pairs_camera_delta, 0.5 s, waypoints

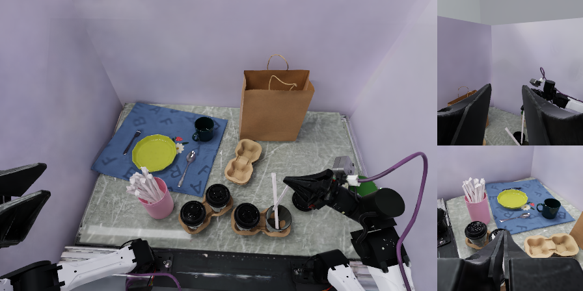R 180 88 619, -86 -47 21, 51 -71 48, 3. L -242 48 315, 72 -64 -27, 46 73 -50, 41. Camera 935, 0 -56 -83

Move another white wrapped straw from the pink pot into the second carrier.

R: position x=-47 y=-24 z=+18 rotation rx=+2.2 ry=-0.6 rz=+1.6 grip=-3 | L: position x=+0 y=+0 z=+0 rotation rx=+0.1 ry=+0.0 rz=+0.0 grip=-1
